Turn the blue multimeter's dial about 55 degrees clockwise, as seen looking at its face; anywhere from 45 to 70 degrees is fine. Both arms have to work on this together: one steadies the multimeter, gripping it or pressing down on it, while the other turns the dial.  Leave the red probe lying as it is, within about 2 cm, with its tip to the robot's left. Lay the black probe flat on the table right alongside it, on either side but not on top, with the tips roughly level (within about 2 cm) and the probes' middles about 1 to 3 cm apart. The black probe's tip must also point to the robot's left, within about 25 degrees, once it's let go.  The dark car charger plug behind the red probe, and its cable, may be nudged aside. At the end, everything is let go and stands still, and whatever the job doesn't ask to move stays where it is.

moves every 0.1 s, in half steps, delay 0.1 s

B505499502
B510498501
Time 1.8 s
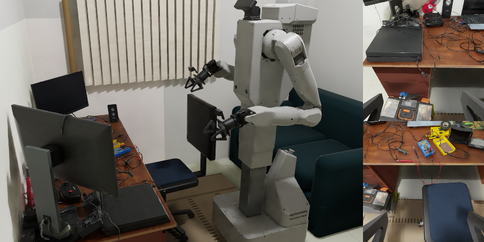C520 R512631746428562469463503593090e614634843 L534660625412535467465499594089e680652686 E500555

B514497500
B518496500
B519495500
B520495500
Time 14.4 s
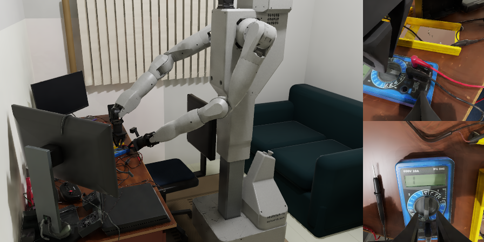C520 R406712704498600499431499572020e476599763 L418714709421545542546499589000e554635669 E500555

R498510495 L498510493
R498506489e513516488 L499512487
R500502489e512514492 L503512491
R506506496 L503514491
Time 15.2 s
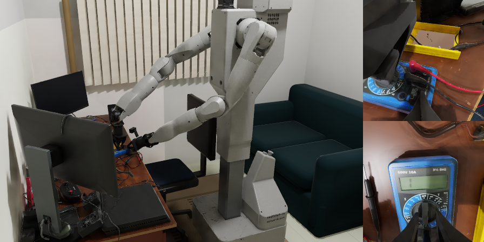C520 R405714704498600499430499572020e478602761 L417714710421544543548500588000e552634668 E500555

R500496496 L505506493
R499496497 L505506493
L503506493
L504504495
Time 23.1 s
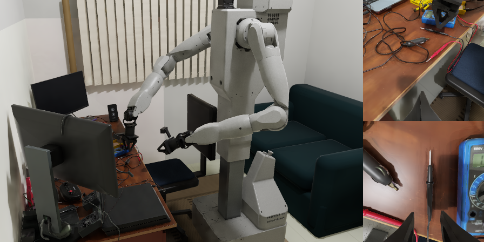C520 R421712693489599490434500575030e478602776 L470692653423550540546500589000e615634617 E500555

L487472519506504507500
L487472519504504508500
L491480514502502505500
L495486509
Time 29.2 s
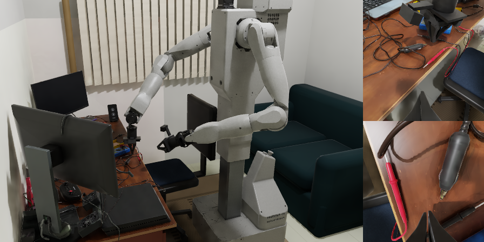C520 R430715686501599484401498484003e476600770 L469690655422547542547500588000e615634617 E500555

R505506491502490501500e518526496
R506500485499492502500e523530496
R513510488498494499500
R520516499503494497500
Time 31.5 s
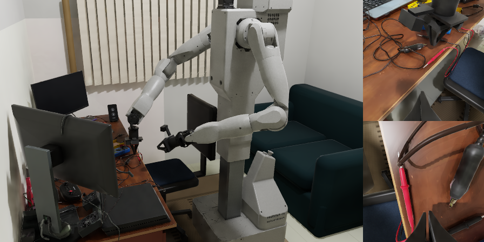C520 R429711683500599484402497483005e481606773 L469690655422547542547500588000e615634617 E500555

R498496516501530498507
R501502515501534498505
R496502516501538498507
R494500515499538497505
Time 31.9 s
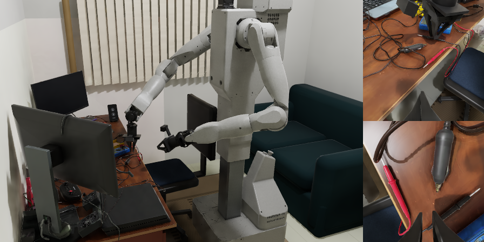C520 R427710687497599485400498507013e484609776 L469690655422547542547500588000e615634617 E500555

R495500513499536497507
R496504516501536498505
R499504515501538498507
R500504513499538497505
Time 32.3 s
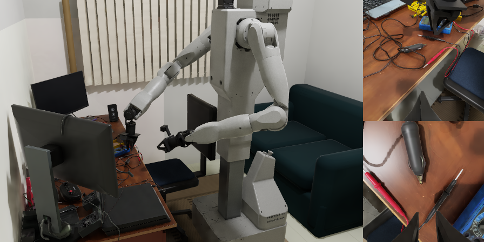C520 R423709690492599486406498534021e487612777 L469690655422547542547500588000e615634617 E500555

R503504510499536497507e475470510
R494496511501538498505e469464508
R466478511499542504505e477472504
R457474512499540504500
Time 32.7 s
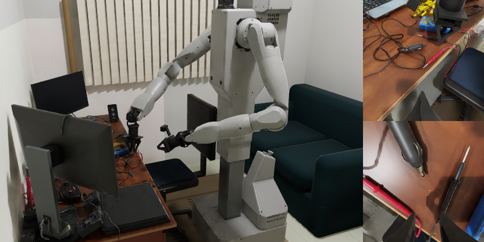C520 R425712692492599488417500556028e487612779 L469690655422547542547500588000e615634617 E500555

R478488509499524502500
R496504505500516500500
R513520505501514496500e493492495
R511522504501510496500e486484493
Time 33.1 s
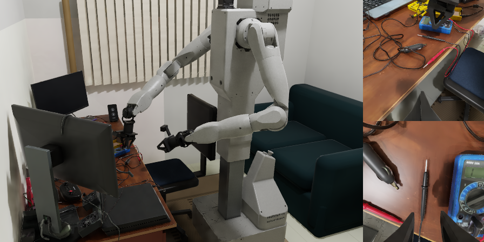C520 R422710693489599488427500568029e486611779 L469690655422547542547500588000e615634617 E500555

R496508500
R475484493498504506500
R484484492
R498496495e493490497
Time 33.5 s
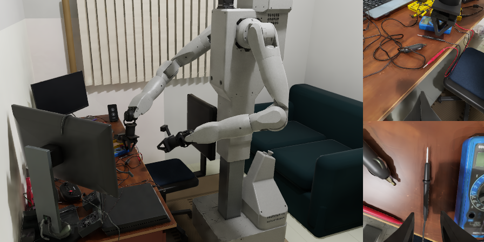C520 R421712694489599489429500570029e485610778 L469690655422547542547500588000e615634617 E500555

R501498496e493490497
R499496497
R495492496
hold
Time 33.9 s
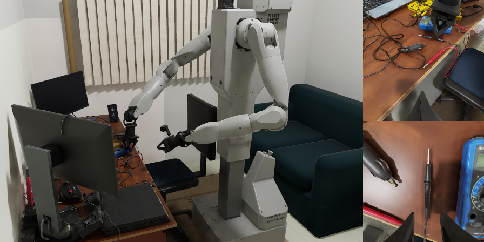C520 R421712694489599489429500570029e484609778 L469690655422547542547500588000e615634617 E500555

hold
hold
hold
hold
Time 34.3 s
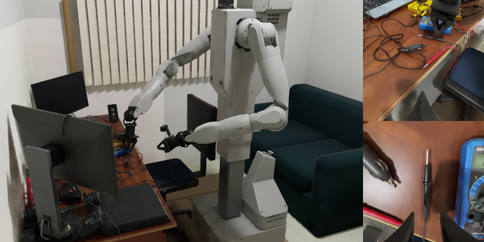C520 R421712694489599489429500570029e484609777 L469690655422547542547500588000e615634617 E500555

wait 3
R499508497
R498520495
R501526492
R501522492500502500500e490490475
R503518493e486484480
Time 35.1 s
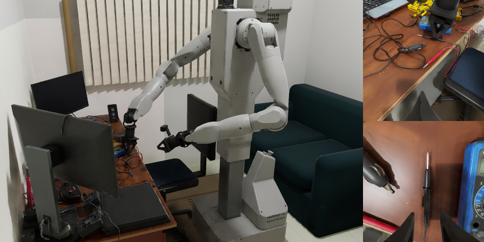C520 R422717693489599489429500571029e484609775 L469690655422547542547500588000e615634617 E500555

R495508496
R488498493
R493504495
R501512498
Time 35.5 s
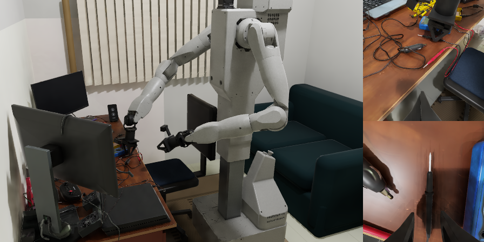C520 R421719692489599489430500571029e483608772 L469690655422547542547500588000e615634617 E500555

R501510498
R503508499
R503504499
R504504501e495492496
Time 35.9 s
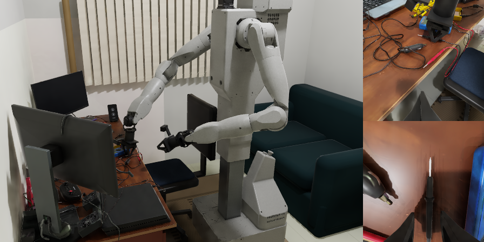C520 R420720692488599489430500571029e483608771 L469690655422547542547500588000e615634617 E500555

Re495492496
hold
R500500500 B500500500
R500500500
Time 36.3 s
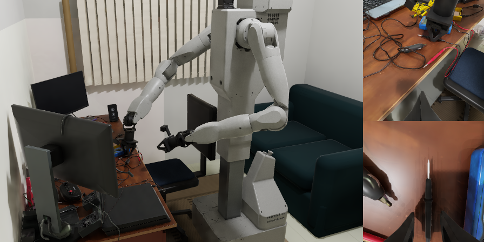C520 R420719692488599488430500572029e482608771 L469690655422547542547500588000e615634617 E500555

hold
hold
hold
hold
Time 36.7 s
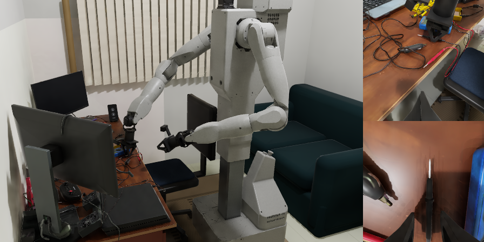C520 R420720692488599488430500571029e482608771 L469690655422547542547500588000e615634617 E500555

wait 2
R500500500
hold
R500500500
hold
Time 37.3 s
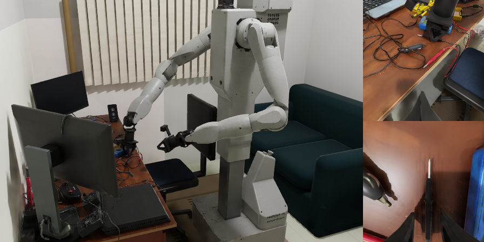C520 R420720692488599488430500571029e482608770 L469690655422547542547500588000e615634617 E500555

R500502500
hold
hold
R500500500
hold
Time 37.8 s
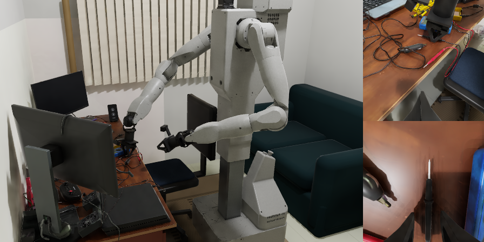C520 R420720692488599489430500571029e482608770 L469690655422547542547500588000e615634617 E500555

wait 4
R500500500500502500484
R500498500500502500484
R503500499498502499492
hold
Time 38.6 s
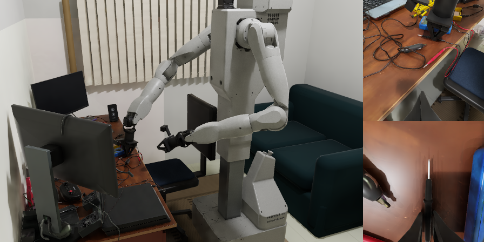C520 R420720692488599489430500571013e482608770 L469690655422547542547500588000e615634617 E500555

hold
hold
R500496500500500500493
R500498500500500500493
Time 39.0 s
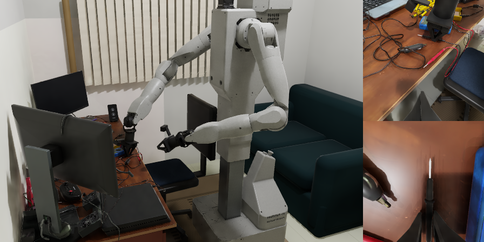C520 R420721692488599488430500571009e483608770 L469690655422547542547500588000e615634617 E500555

hold
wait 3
R500492500500498500500
R500488500500496500500
R497478501500490500500
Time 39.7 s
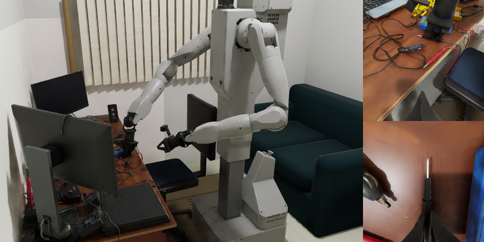C520 R421720692488599488430500571007e482608771 L469690655422547542547500588000e615634617 E500555

R497470501500486500500
R496464500501480503500
R494464500501474503500
R499474497501468503500
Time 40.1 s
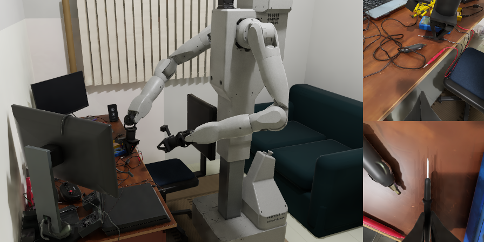C520 R423717692491599487421501561007e480604773 L469690655422547542547500588000e615634617 E500555

R501484496501464503500
R504490495501464503500
R503490493501464503500e496494499
R502488490499462502500e503500499
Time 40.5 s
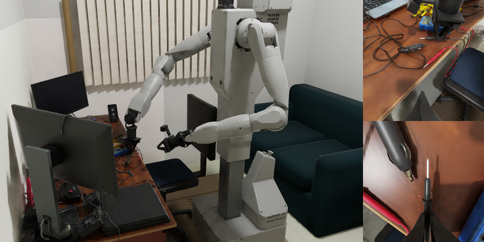C520 R424716693494599487408499538007e477600774 L469690655422547542547500588000e615634617 E500555

R510494491500462500500
R519504501503462499500
R514500497502462501500e500496496
R507490486500462500500e502502494
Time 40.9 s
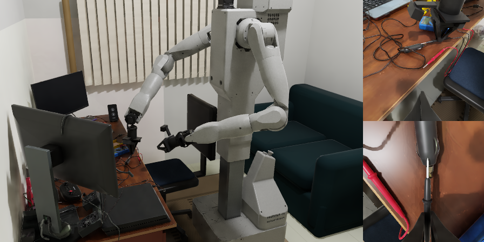C520 R428718693499599487401501512007e476599773 L469690655422547542547500588000e615634617 E500555

R506490485499464502500
R517504489502466501500
R514504486502470501500
R507498481500482500500e514518492
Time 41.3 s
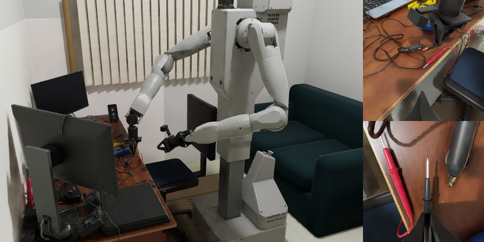C520 R432718690503599487401502489007e476599772 L469690655422547542547500588000e615634617 E500555

R499494480499490502500e520528497
R502504488497494501500
R517520506503490499500
R517518500503490499500
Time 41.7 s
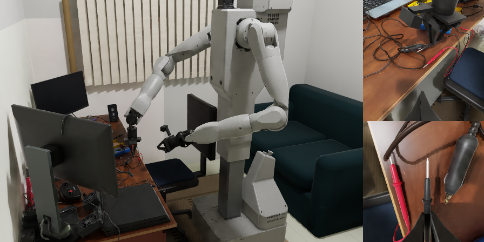C520 R431717687502599485402500482007e478602770 L469690655422547542547500588000e615634617 E500555

R509506488500492500500e519526494
R504500482499494502500e524530494
R511508493
R516514508
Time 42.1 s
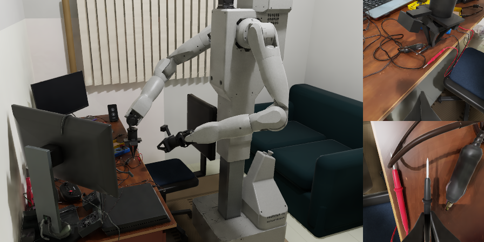C520 R432717684502599485402499478007e480605769 L469690655422547542547500588000e615634617 E500555

R506506507
R497498503
R497498503
R497498503
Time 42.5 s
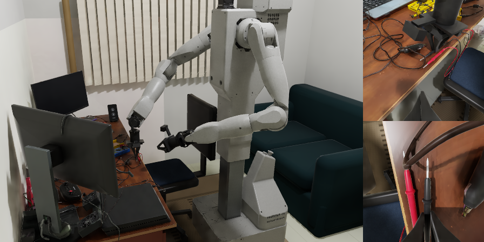C520 R434719685503599485403500478007e481607770 L469690655422547542547500588000e615634617 E500555

R497498501
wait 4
R502500494500496500500
R504502489500494500500
R502502488
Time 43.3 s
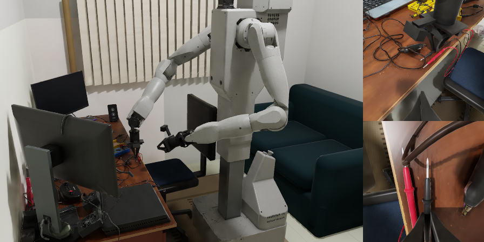C520 R434720685503599487403500476007e482607769 L469690655422547542547500588000e615634617 E500555

R504500484498494499500e513514488
R504500484498492499500e515516488
R504502489
R512508496
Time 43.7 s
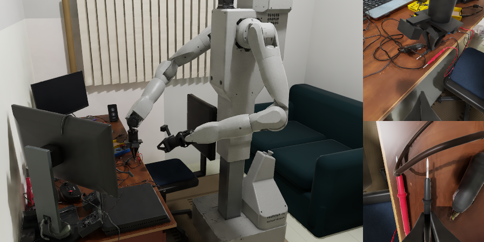C520 R432718682503599486404499473007e483608767 L469690655422547542547500588000e615634617 E500555

R511506500
hold
hold
hold
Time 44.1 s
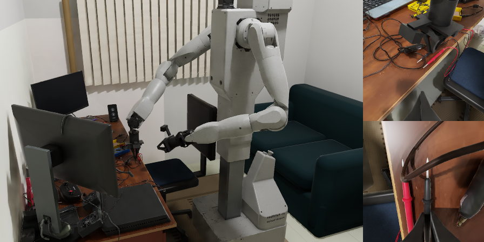C520 R433719682504599486404500473007e483609767 L469690655422547542547500588000e615634617 E500555

hold
hold
hold
hold
